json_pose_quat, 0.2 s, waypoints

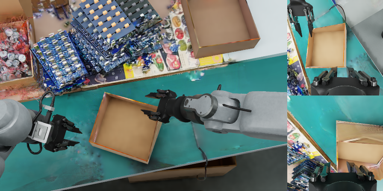R 530 -43 85, 44 50 -75, -86 46 -19, 43. L 449 162 154, 3 -41 -91, -87 44 -23, 26. Camera 176 33 1202, 32 -6 -94, -20 -98 0
{"right": {"position": [0.530, -0.043, 0.085], "rotation": [0.341, -0.509, 0.784, 0.098], "gripper": 0.043}, "left": {"position": [0.449, 0.162, 0.154], "rotation": [0.095, 0.492, -0.844, 0.189], "gripper": 0.026}}

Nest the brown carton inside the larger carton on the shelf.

{"right": {"position": [0.530, -0.042, 0.082], "rotation": [0.340, -0.510, 0.784, 0.098], "gripper": 0.044}, "left": {"position": [0.448, 0.162, 0.153], "rotation": [0.096, 0.492, -0.845, 0.188]}}
